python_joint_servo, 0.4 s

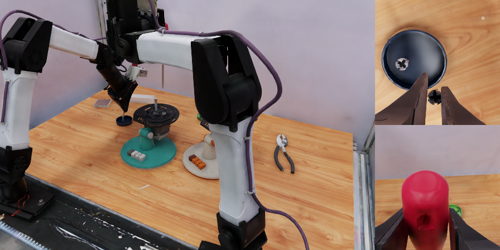R joints 60 103 95 10 69 0, 369 24 382, 99 -15 0, -15 -99 -4, 28. L joints -8 115 87 -34 9 17, 456 227 77, 43 -22 -88, -46 -89 0, 10. Camera -369 -308 585, 81 28 -52, 33 -94 1
right.servo_j([1.053, 1.800, 1.665, 0.173, 1.204, 0.004])
right.gripper.move(0.028)
left.servo_j([-0.136, 2.002, 1.525, -0.601, 0.159, 0.304])
left.gripper.move(0.010)

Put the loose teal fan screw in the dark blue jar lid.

right.servo_j([1.071, 1.874, 1.735, 0.128, 1.339, 0.011])
right.gripper.move(0.000)
left.servo_j([-0.113, 2.028, 1.542, -0.567, 0.204, 0.351])
left.gripper.move(0.004)
